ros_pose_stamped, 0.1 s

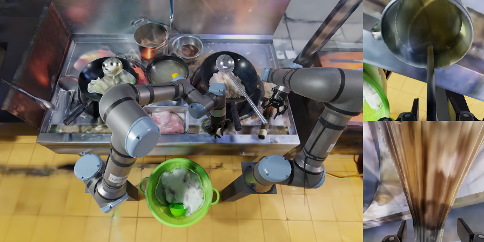R 372 -528 54, -58 27 -77, -42 -91 0, 67. L 220 -201 115, -35 -15 -93, 40 -92 0, 40. Camera -220 12 1202, 43 -1 -90, 0 -100 1
right_pose: {position: {x: 0.3716, y: -0.5278, z: 0.0535}, orientation: {x: -0.918, y: 0.200, z: 0.334, w: 0.073}}
right_gripper: {position: 0.0669}
left_pose: {position: {x: 0.2205, y: -0.2013, z: 0.1150}, orientation: {x: 0.961, y: 0.199, z: -0.188, w: 0.037}}
left_gripper: {position: 0.0401}

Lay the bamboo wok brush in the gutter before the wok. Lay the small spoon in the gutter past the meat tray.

right_pose: {position: {x: 0.3685, y: -0.5262, z: 0.0484}, orientation: {x: -0.918, y: 0.200, z: 0.335, w: 0.074}}
right_gripper: {position: 0.0260}
left_pose: {position: {x: 0.2180, y: -0.2013, z: 0.1095}, orientation: {x: 0.961, y: 0.199, z: -0.188, w: 0.037}}
left_gripper: {position: 0.0005}
